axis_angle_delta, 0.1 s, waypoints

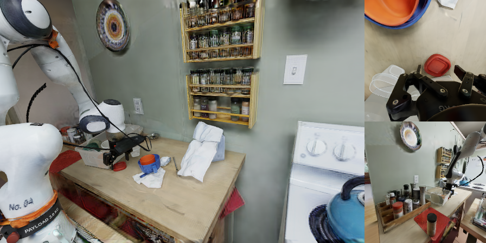R 378 122 18, 2 20 -98, -99 10 0, 87. Camera -91 -590 519, 78 51 -35, 52 -85 -8

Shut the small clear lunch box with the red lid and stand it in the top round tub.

position: -0.1 0.2 0.1; rotation: 0.83 0.54 -0.11 0.6
